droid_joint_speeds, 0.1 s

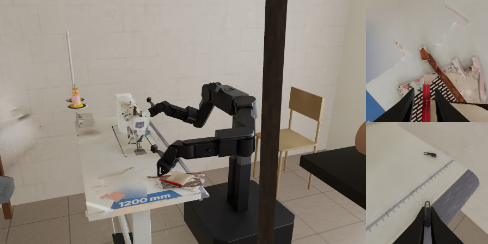R joints 3 41 -18 -110 -22 -41 65, 469 -573 30, 59 -59 -55, -71 -70 0, 8. L joints 77 -57 -80 70 81 -35 -56, 654 338 50, 33 -37 -87, -75 -66 0, 28. Torso joints 160. Base. Camera 1059 1638 805, -35 -87 -34, -93 37 0

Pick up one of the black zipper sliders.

[0.00, 0.05, -0.01, -0.09, -0.11, 0.19, 0.01, 1.00, 0.00, 0.00, 0.00, 0.00, 0.01, -0.26, 0.11, 0.70, 0.000, 0.000, 0.000, 0.00]
